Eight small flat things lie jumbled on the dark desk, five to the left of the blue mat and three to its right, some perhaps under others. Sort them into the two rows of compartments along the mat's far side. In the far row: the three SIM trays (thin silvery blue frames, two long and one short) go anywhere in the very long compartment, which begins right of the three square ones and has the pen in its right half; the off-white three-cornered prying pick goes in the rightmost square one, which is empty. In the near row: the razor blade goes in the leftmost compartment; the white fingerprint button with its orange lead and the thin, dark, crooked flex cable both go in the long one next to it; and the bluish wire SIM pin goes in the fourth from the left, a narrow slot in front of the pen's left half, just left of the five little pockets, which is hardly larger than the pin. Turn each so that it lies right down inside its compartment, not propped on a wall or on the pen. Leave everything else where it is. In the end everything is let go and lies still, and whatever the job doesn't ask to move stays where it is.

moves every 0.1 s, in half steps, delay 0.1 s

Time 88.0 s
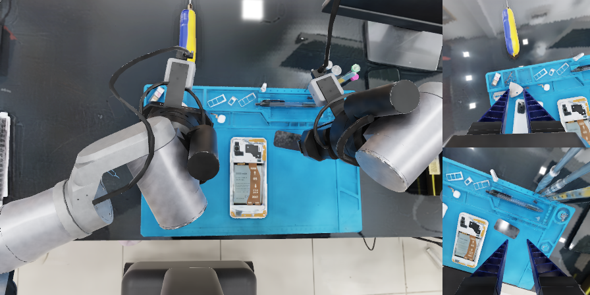C582 R566662271494598516594499535041e607580212 L501664288507587549599500486032e440599224

R523498498498512500500e506504491 L515510519500490500500
R525500498498512500500 L519508520500492500500
R516500499498510500500 L514506515500492502500
R515500497498508500500 L510504512500492502500
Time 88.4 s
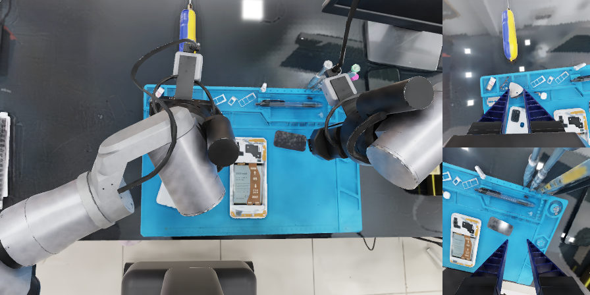C582 R571662270496599515596500527041e608580211 L504666291503587549600500493032e446599225

R513500498500506500500 L508502510
R513500498500506500500 L506502509502496500500e508484514
R510500500500506500500 L508502510502496500500e507484516
R508500501 L504504511502498502500
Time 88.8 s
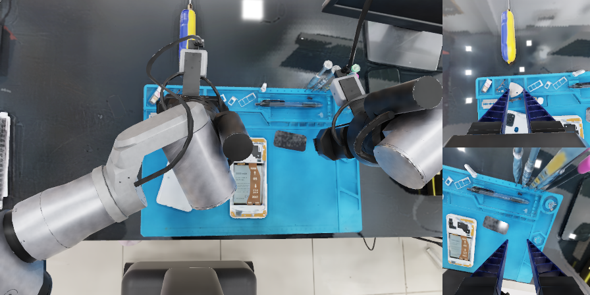C582 R573662270497599515597500523041e609580210 L506667293501587550600500497032e450597227

R508500499500506500500 L507504507500496500500
R506500499 L506502503
hold
Le499490508
